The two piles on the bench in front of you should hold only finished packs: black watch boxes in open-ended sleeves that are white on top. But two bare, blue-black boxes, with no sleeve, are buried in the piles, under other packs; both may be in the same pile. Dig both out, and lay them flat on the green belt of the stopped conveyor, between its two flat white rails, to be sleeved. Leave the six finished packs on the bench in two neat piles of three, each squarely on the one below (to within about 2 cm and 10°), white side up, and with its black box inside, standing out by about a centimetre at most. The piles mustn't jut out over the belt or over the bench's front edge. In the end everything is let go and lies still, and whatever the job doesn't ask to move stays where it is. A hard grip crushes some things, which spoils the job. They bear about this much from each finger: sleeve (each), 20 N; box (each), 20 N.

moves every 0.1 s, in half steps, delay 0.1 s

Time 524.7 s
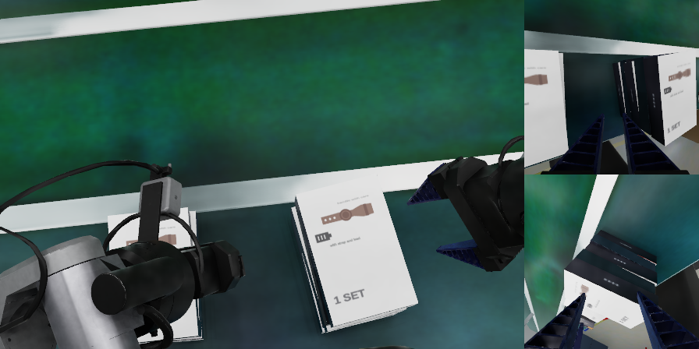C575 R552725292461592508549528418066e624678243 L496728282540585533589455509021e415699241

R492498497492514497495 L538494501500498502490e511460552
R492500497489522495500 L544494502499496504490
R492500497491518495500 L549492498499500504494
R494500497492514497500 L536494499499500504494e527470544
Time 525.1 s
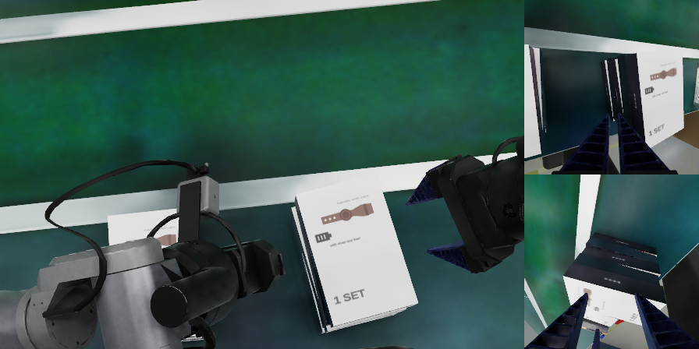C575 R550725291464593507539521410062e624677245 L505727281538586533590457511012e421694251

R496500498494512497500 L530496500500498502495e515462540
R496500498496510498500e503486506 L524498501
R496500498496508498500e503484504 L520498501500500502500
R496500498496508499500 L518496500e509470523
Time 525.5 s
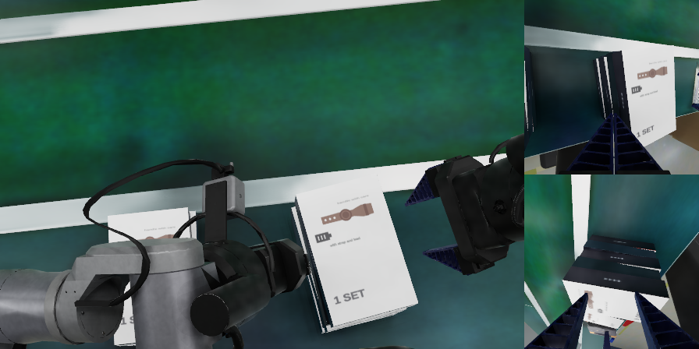C575 R550725291467594506532517407062e623676247 L509726281536587533590458512004e425690257

R494500499496506499500 L516498502e503462525
R496500499498506500495 L512498502502498502496
R496500499498506500495 L512500500
R496500498498506500500 L514498500e508476517
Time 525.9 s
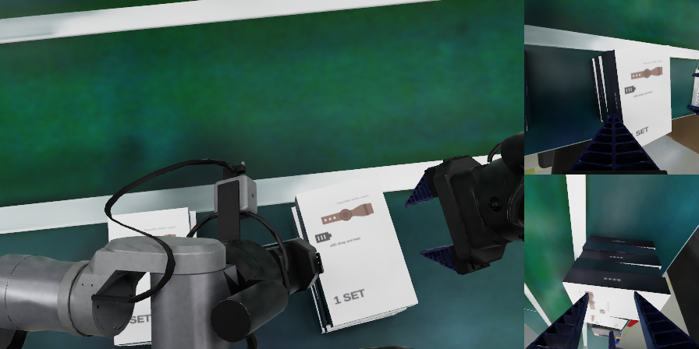C575 R549725291468594505527515405058e623675248 L513726281535587534590459513000e427685261

L508498501e500470516
hold
hold
hold
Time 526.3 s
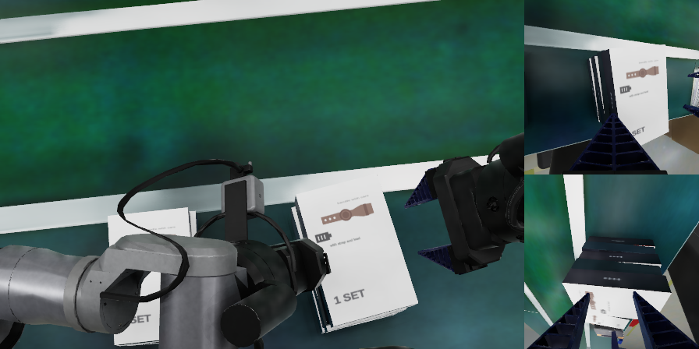C575 R549725291468595505526514404057e623675248 L514725282535587534590459513000e427682263

hold
R498510498 L500512498
R498522498 L498522498
R495542495 L500542498
R491552495 L504552499
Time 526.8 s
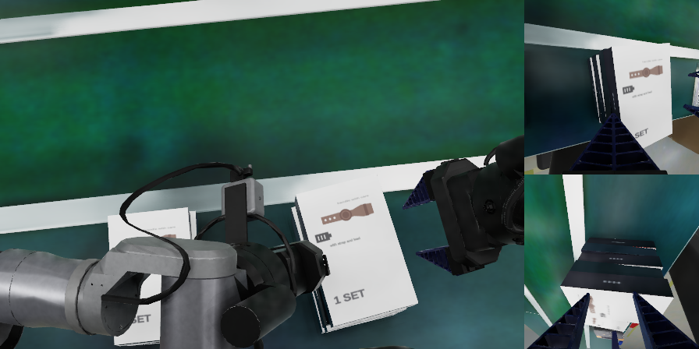C575 R549730291468595506526515405057e623677247 L514729282535587535590458513000e427684262

R493536493 L502536496e499508496
R493520495 L510520497e506500503
R488518496 L515516506
R483512494 L518510504
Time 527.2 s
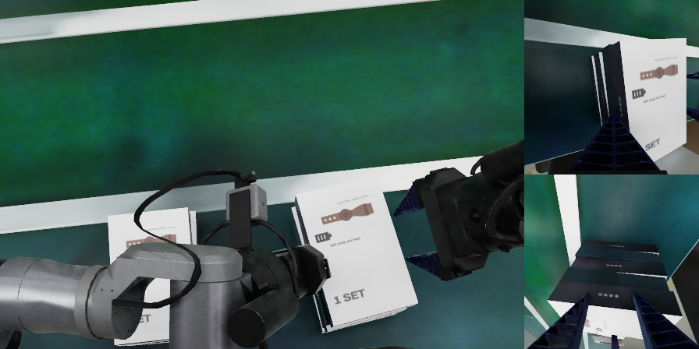C575 R547736290468595506526514404057e622680246 L516736282535587534590459513000e427686261

R481502493 L518502504
R486498496 L516496504
R488498496 L512496504
R489496495 L510494501
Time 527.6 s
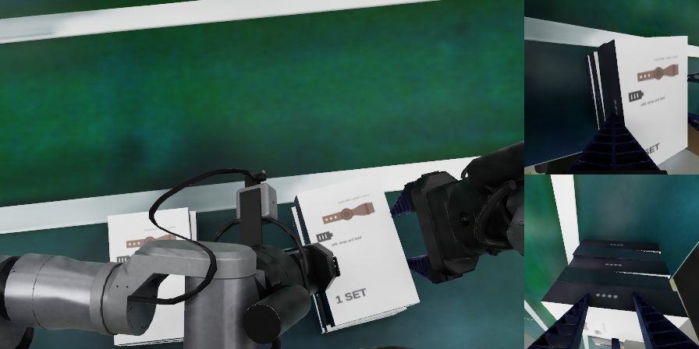C575 R545736290469595506525514404057e621681247 L517736282534588534591460513000e429686262

R489496495 L510494501
R489496495 L510494501
R489496495 L510492501
R489492495 L508490501
R489490495 L510486501
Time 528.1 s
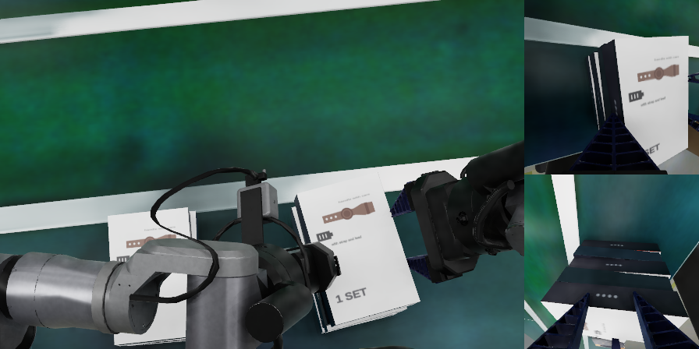C575 R545736290470595506525514404057e621681248 L517736282533588533591460514000e430686262

R489484495 L510480501
R491480495 L512474502
R491474495 L512466502
R490468497 L512462504
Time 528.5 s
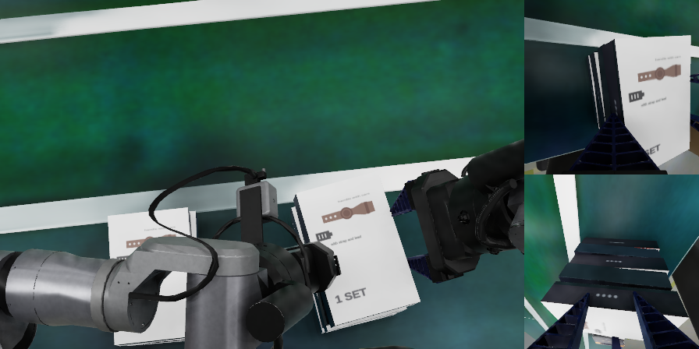C575 R545733289469595506525514404057e621680248 L517734282533588533591461514000e430685263

R490478497 L512472504
R490490497 L512484504e503486508
R491496495 L512490502e501488506
R491496495 L512490502
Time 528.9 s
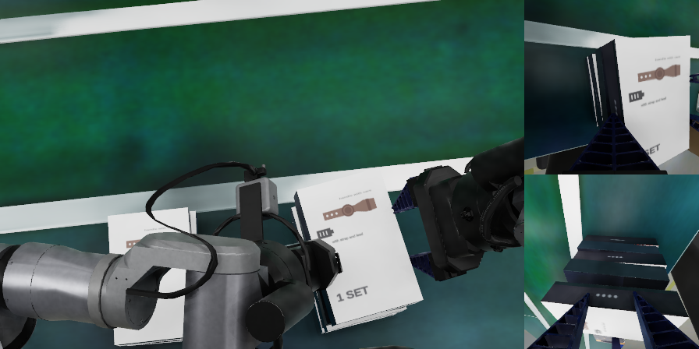C575 R545730290469595506525514404057e621679249 L517731282533588533591461514000e430683264

R491496495 L510490501
R491496495 L510492501
R491496495 L512492502
R491496495 L512492502
R491496495 L512492502
R491496495 L512492502
R491496495 L512492502
R491496495 L512492502
R491496495 L512492502
R483492494 L504488501
R477488493 L498484502
R457488490498500502500 L478480499501504496500
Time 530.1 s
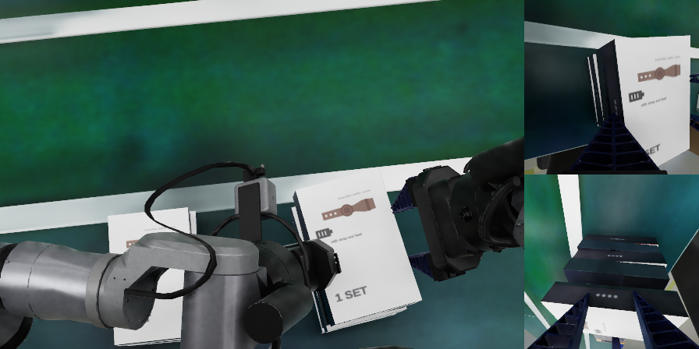C575 R544729289469595506525514404057e619680251 L516730282533588533591461514000e427681263

R441488488498502502500 L460480499501506496500
R427490489499502504500 L448484497502504496500
R423494486501502504500 L442490497502504496500
R445496489e476496531 L466492496502504496500
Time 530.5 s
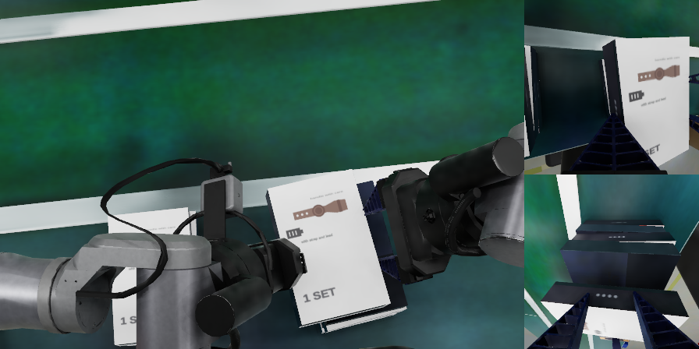C575 R532728288470595507521513403057e613681258 L503729282534588532591461511000e417679258

R445496489500500502500e473492535 L466492498501504496500
R431496487 L450490498503508494500
R443494491499500504500 L464492499502504496500
R445496489 L466492498502502496500
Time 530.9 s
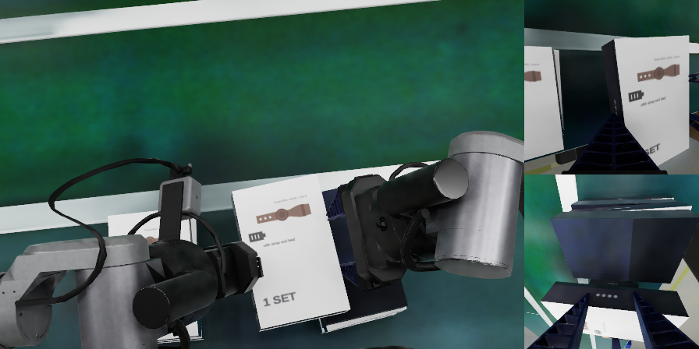C575 R522728287470595507520514403057e605682266 L494729281535588531592461509000e405675249

R431498487499502504500 L450492498502506496500
R443496489e466492530 L464494497
R445498489500502502500e464488530 L466494500501504496500
R431500489 L452494498502506496500
